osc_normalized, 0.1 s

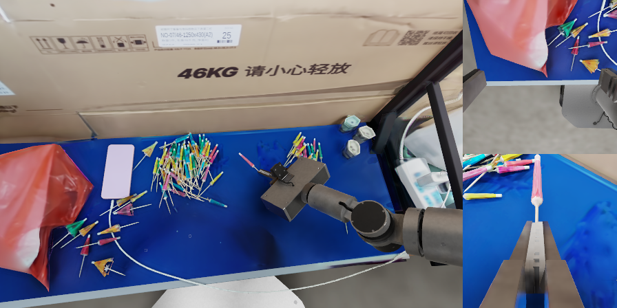R 508 -97 79, 55 47 -69, 66 -76 0, 0. L 386 447 280, 2 0 -100, 3 -100 0, 78. Camera 281 56 772, 38 -10 -92, -8 -99 8

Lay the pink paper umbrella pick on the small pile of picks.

[0.021, -0.019, 0.012, 0.005, 0.001, -0.024, 1.00, 0.000, 0.000, 0.000, 0.000, 0.000, 0.000, -0.99]
